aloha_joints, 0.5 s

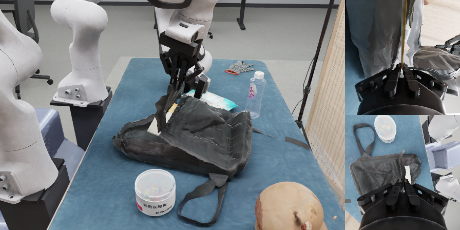R joints -8 -10 28 -135 14 115 76, 392 -71 233, -23 6 -97, -92 31 24, 7. L joints 57 45 -47 -135 -37 112 -2, 347 74 97, -37 -92 -14, 21 -23 95, 6. Camera 466 -835 601, -9 85 -52, 99 11 0
[0.994, 0.790, -0.814, -2.363, -0.641, 1.951, -0.031, 0.07, -0.147, -0.167, 0.492, -2.358, 0.237, 2.001, 1.325, 0.08]

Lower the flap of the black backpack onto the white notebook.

[1.039, 0.626, -0.936, -2.485, -0.765, 2.187, 0.074, 0.25, -0.151, -0.165, 0.496, -2.355, 0.237, 1.999, 1.322, 0.00]
